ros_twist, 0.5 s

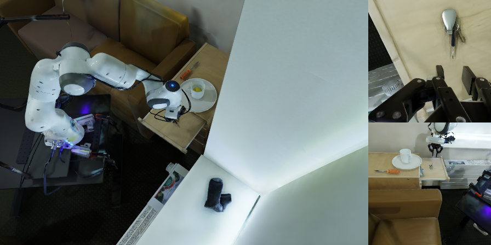R 605 62 102, 0 0 -100, 87 49 0, 31. Camera 626 -601 1354, 2 46 -89, 100 -6 -1

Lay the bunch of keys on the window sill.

twist: {linear: {x: 0.004, y: 0.029, z: -0.009}, angular: {x: 0.00, y: 0.02, z: 0.04}}
gripper: {position: 0.048}
